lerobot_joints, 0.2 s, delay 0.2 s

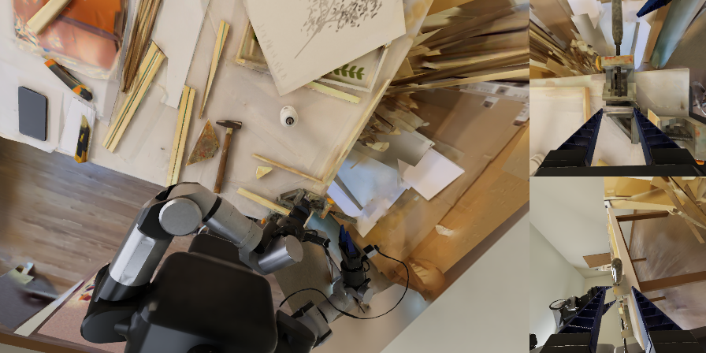R joints 23 -37 -27 -55 -141 93 -119, 182 -415 37, 83 55 -12, -14 0 -99, 47. L joints -89 11 -77 -102 -121 -71 -112, 230 -202 61, 12 -41 -90, -99 1 -14, 59. Camera 571 96 769, -38 -17 -91, 39 -92 1
{"right_j1.pos": 22.7, "right_j2.pos": -37.3, "right_j3.pos": -26.7, "right_j4.pos": -55.3, "right_j5.pos": -141.0, "right_j6.pos": 93.4, "right_j7.pos": -119.0, "right_grip.pos": 46, "left_j1.pos": -88.5, "left_j2.pos": 10.9, "left_j3.pos": -76.9, "left_j4.pos": -101.5, "left_j5.pos": -121.2, "left_j6.pos": -70.5, "left_j7.pos": -112.1, "left_grip.pos": 57}

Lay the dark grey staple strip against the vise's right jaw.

{"right_j1.pos": 22.6, "right_j2.pos": -37.3, "right_j3.pos": -26.7, "right_j4.pos": -55.3, "right_j5.pos": -141.0, "right_j6.pos": 93.3, "right_j7.pos": -119.0, "right_grip.pos": 46, "left_j1.pos": -89.2, "left_j2.pos": 11.0, "left_j3.pos": -79.3, "left_j4.pos": -101.1, "left_j5.pos": -121.5, "left_j6.pos": -68.1, "left_j7.pos": -113.8, "left_grip.pos": 47}
